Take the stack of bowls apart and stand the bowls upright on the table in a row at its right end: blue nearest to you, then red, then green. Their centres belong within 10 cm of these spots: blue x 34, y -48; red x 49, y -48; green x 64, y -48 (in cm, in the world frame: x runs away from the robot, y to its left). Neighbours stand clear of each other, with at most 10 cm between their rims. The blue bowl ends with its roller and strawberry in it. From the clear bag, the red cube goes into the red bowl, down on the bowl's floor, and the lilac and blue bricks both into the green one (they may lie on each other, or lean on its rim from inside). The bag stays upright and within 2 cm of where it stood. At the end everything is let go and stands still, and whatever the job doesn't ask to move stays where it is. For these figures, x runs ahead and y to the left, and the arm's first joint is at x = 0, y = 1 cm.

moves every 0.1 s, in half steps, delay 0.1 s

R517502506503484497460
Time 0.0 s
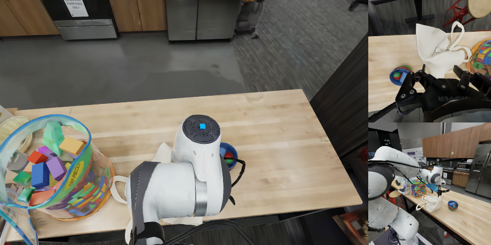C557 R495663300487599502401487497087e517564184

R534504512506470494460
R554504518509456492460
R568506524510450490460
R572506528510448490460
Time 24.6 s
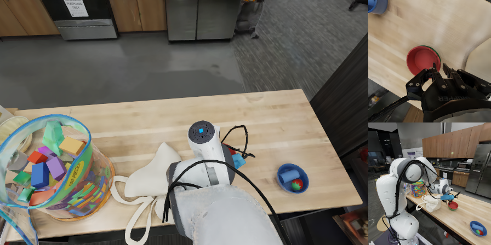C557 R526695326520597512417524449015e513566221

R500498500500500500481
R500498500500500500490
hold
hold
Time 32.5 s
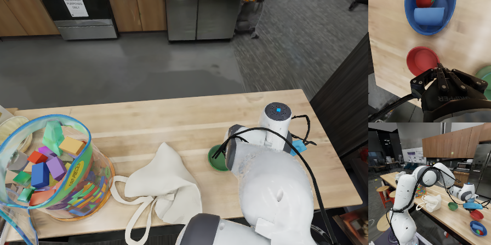C557 R582698342522597510411524461003e521578244

R499498499500500500522
R499498499500500500520
R499500499499500501511
hold
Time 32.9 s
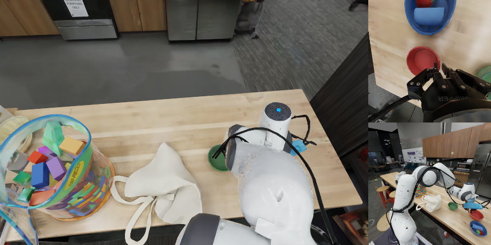C557 R582698342522597510411524461025e521578244

hold
hold
hold
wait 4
R494472497
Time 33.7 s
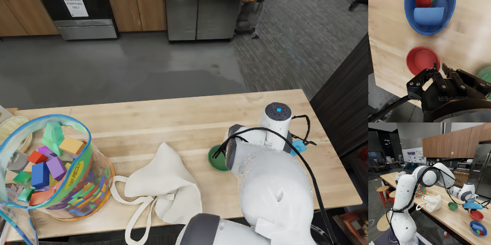C557 R582698341522597509411524461025e521578243

R489446494
R458418485
R430400474501498499500
R407422465500496497516
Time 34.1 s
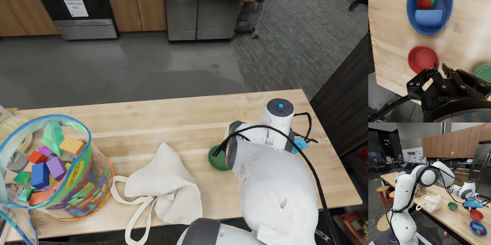C557 R579691342521597509411523460025e520576240

R396452453500496497516
R396482448500496497514
R400502446500498497505
R400508449500498497500
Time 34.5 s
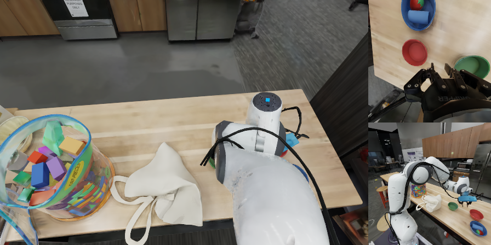C557 R564685338520598509413522456041e518571231

R402506453503498497500
R402504456504496496500
R403502458506496497500
R404502459507496496500
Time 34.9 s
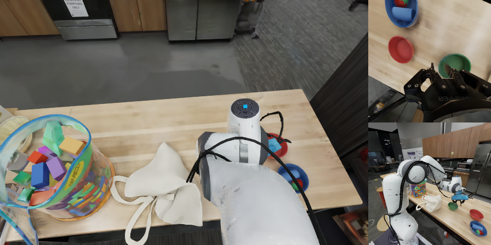C557 R548687332520598508415521452041e516568225

R406502461509496497500
R411502463509498497500
R421502465507498499500
R435502471506498497500
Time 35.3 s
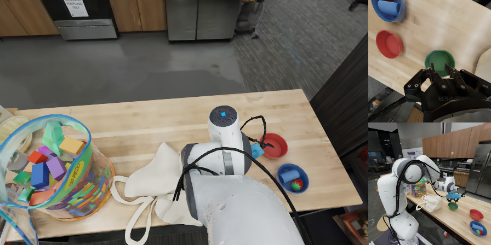C557 R536688329520598509416521450041e515567221

R455500477506500497500
R465500481506500497500
R469500483507502499500
R471500484509502497500
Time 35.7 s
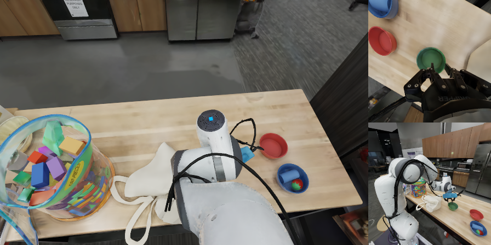C557 R530688326519598509417521448041e514566218

R472498485507502496500
R473498487507502496500
R475498488506502497500
R476498487507502499500
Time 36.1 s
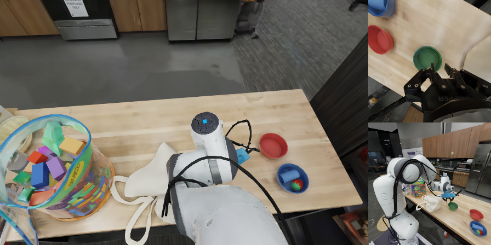C557 R527689326519598510418522447041e514566218

R479500487507502499500
R483498488506502497500
R489498491506502497500
R492498494506502497500
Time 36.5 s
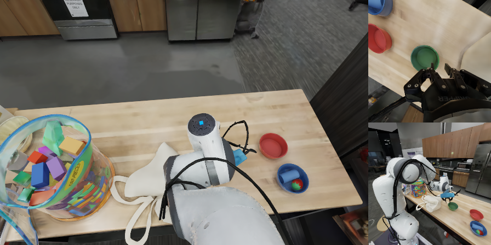C557 R525689325519598510418521447041e513565217

R494498494506504497500
R494498494506504497500
R494498494506504497500
R494498494507502499500
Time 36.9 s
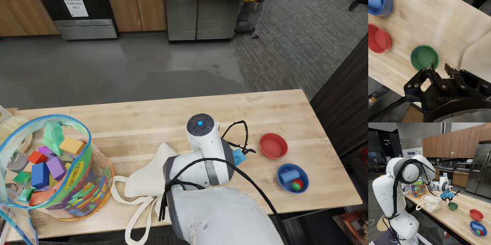C557 R524689325520597511418523448041e514565216

R497498494
R500498494
R503498497
R504498501
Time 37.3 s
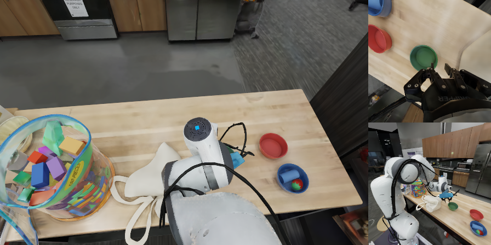C557 R523688324520597513418524449041e514565215

R503500503
R503502503
hold
hold
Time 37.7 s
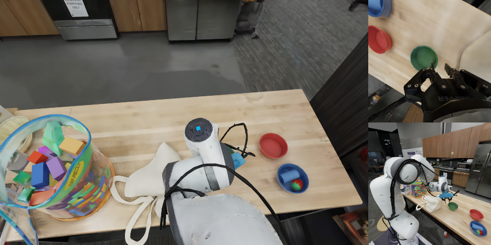C557 R524688324520597513417524449041e514565215

hold
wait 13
R504514504
R507528507
R508528506
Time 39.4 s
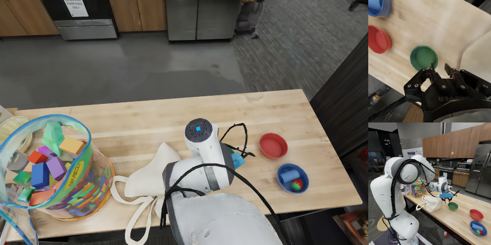C557 R524690324520597513417524449041e514565216

R508534506
R507532504
R507528504
R507520502
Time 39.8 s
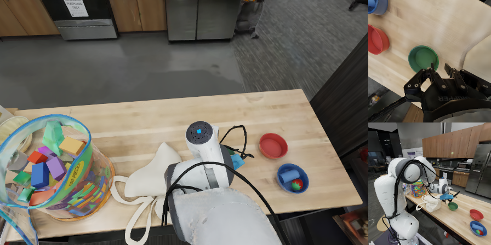C557 R525695325520597513418524449041e513566220

R507518502
R507516502
R508518503
R508518503
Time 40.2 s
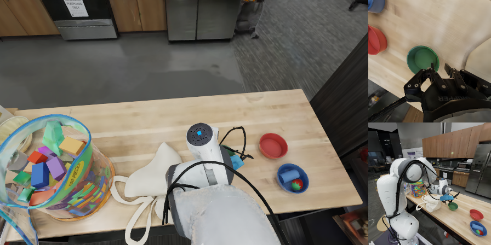C557 R525697325520597513418524449041e513567222

R508518503
R507512502
R506508500
R506502500
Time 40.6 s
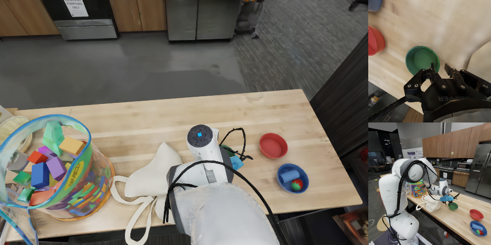C557 R526699325520597513418524448041e512567223

R506500500
R506498500
R506498500
R504498501
hold
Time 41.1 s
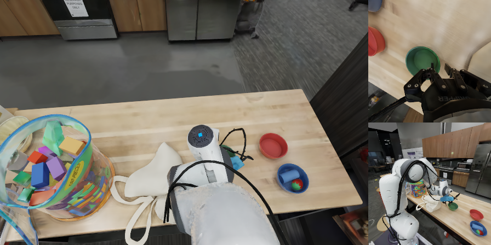C557 R526699326520597513417524449041e512567224

hold
hold
R496500499
hold
